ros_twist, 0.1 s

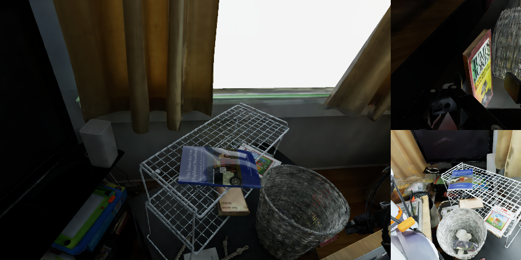R 204 -327 49, 27 80 -53, 16 50 85, 59. Camera 26 450 871, 73 -30 -61, -34 -94 5

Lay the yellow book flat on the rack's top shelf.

twist: {linear: {x: 0.012, y: 0.046, z: -0.082}, angular: {x: 0.03, y: -0.01, z: -0.05}}
gripper: {position: 0.060}
